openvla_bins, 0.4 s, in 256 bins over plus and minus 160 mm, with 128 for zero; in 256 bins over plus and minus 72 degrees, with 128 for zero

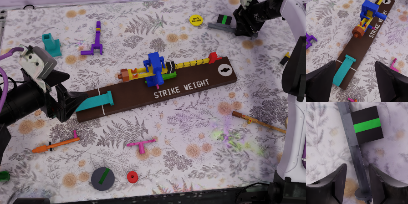R 297 -254 970, -52 -2 86, 55 -77 31, 37. L -179 -38 633, 68 -48 55, 71 64 -31, 62. Camera 813, -1 -42 -91

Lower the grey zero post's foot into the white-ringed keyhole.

123 129 136 128 128 128 112 128 128 128 128 128 128 186
